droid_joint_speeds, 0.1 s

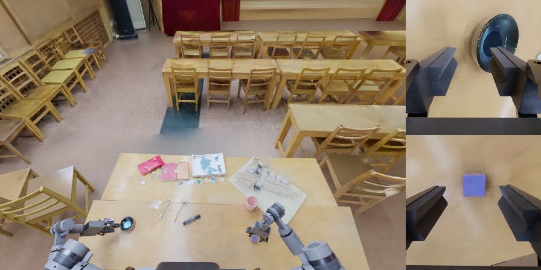R joints 106 -70 -98 -110 33 116 64, 264 -354 60, -1 0 -100, -44 -90 1, 56. L joints 94 80 -126 -98 -50 93 -19, 314 564 62, 26 -47 -84, 42 -73 54, 37. Camera -54 -45 1370, 68 2 -73, 1 -100 -2

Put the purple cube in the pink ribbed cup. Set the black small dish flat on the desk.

[-0.11, -0.02, -0.02, 0.16, -0.05, -0.24, 0.01, 0.34, -0.07, 0.11, 0.09, 0.12, 0.13, -0.14, 0.05, 0.52]
